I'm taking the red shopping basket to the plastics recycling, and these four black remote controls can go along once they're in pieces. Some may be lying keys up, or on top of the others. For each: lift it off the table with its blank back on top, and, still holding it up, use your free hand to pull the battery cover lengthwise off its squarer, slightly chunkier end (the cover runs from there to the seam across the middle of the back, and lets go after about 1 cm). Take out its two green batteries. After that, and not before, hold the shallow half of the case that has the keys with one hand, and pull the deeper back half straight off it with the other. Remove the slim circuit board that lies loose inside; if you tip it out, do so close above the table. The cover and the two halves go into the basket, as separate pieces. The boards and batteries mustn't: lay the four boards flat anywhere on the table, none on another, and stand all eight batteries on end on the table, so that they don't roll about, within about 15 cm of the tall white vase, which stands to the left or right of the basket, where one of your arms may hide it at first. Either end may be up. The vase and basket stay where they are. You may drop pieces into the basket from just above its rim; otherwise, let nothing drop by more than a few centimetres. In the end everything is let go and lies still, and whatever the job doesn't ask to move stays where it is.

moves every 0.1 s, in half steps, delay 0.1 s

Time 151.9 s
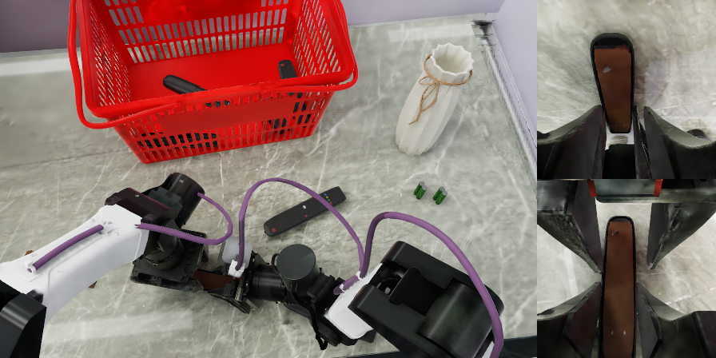C564 R477719306406527520521500598034 L472718309502600501521499598046

L496500494
L498498496
hold
hold
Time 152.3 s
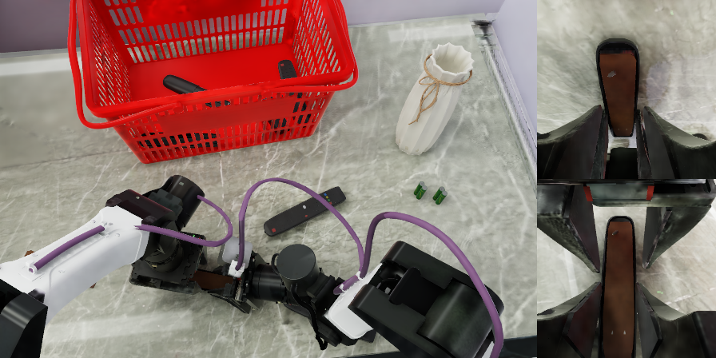C564 R477719306406527520521500598034 L471718308501600500521500598046

hold
hold
hold
hold
L502502502500502500488
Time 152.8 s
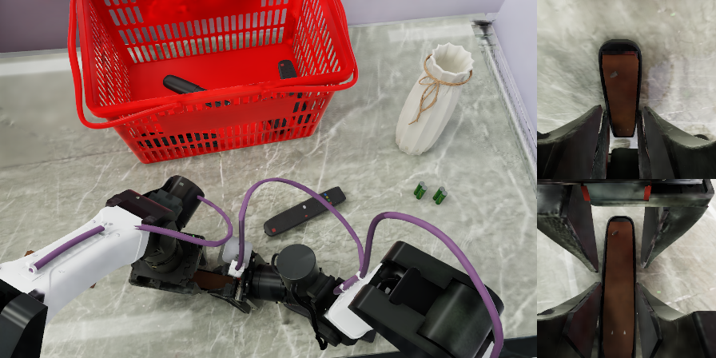C564 R477719306406527520521500598034 L471719308500600500521500598046

L502506502500502500488
L502506502500502500491
L502508502
L500508500
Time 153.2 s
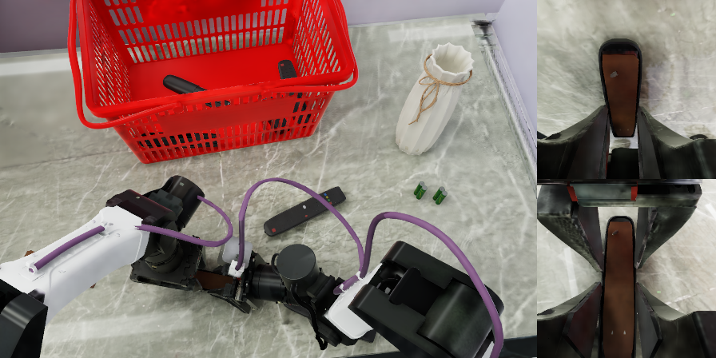C564 R477719306406527520521500598034 L471719308500600500521500598034

L500508500
L500508500
L500508500
L500508500
L502504500
L502506502
L502508504
